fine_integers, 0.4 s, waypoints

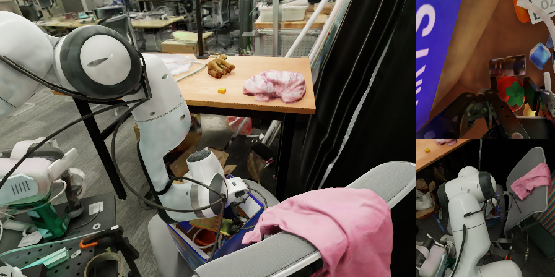R 550 155 -312, 26 -15 -95, -66 69 -29, 36. Camera 370 -303 424, 19 80 -57, 96 -28 -7
54951,15517,-31191,-11040,27166,-3525,3568

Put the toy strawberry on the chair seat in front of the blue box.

53126,13936,-25772,-15432,25104,-3621,0
